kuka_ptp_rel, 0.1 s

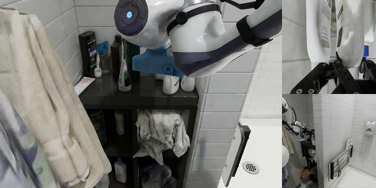R joints 46 34 -19 -92 -72 128 114, 748 235 177, 73 -54 -42, 59 80 -1, 31. Camera 137 488 397, 82 -19 -54, -23 -97 0

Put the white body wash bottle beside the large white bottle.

PTP_REL {A1 0.04, A2 0.03, A3 -0.06, A4 0.00, A5 0.01, A6 0.04, A7 0.03}
GRIP(0.4)
